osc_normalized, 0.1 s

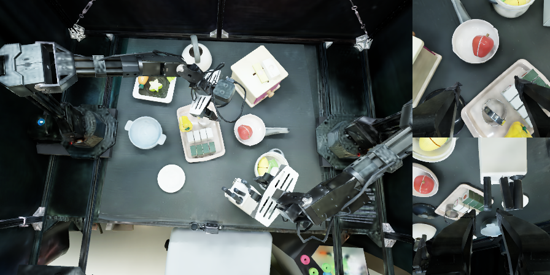R -177 -110 206, 21 30 -93, -84 54 -2, 23. L 62 -13 156, -24 -58 -78, -93 38 0, 65. Camera -202 23 888, 23 1 -97, 4 -100 0

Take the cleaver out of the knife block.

[-0.006, 0.001, -0.033, -0.002, -0.002, 0.004, 0.29, 0.000, 0.000, 0.000, 0.000, 0.000, 0.000, -1.00]
